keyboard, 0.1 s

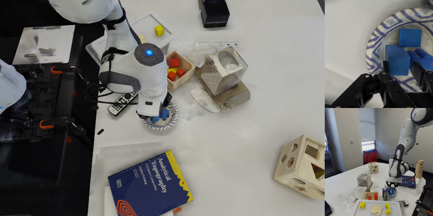R -33 725 331, 0 100 0, 82 0 57, 40. Camera 783, -1 90 44, 100 1 0

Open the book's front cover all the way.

> a1 r18 s4 q1 x1
